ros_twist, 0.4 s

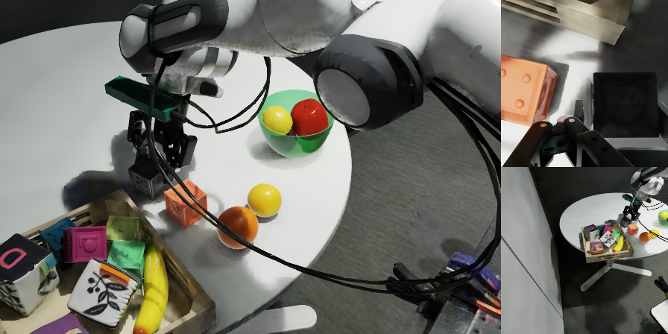R 751 -61 36, 1 41 -91, 100 -2 0, 68. Camera 121 525 824, 42 -60 -68, -82 -57 0

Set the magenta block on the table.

twist: {linear: {x: -0.027, y: 0.052, z: 0.159}, angular: {x: -0.13, y: -0.15, z: 0.30}}
gripper: {position: 0.069}
